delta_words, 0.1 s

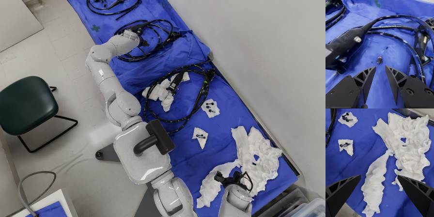R 335 1134 1, 18 91 36, 89 1 -45, 89. L -138 1254 918, 24 81 54, 91 0 -41, 34. Camera 1301, 0 95 32, 100 0 0

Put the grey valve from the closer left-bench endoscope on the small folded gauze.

R right 0 open 1 L right 1 down 7 away 7 tipaway 0 open 1
